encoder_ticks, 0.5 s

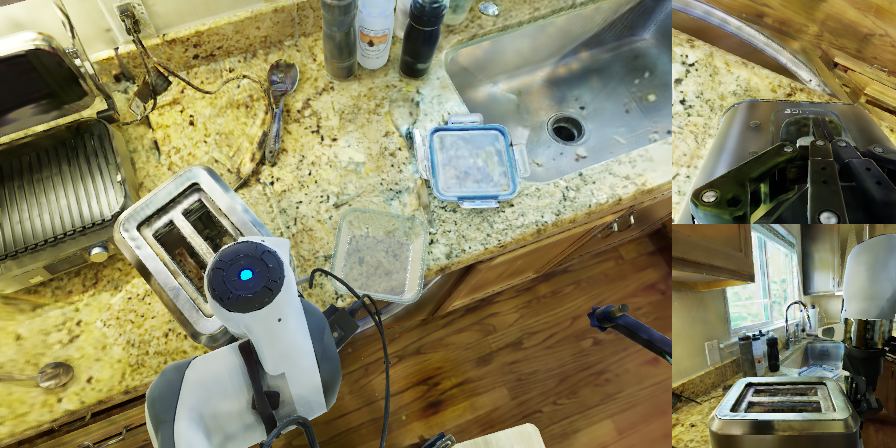R joints 10 -23 -1 -161 3 143 -23, 375 68 129, 6 5 -100, -49 87 2, 0. Camera 216 6 883, 37 -10 -92, -26 -97 0
2165,1790,2036,220,2077,3674,1792,0

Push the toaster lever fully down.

2158,1831,2042,198,2067,3744,1806,0
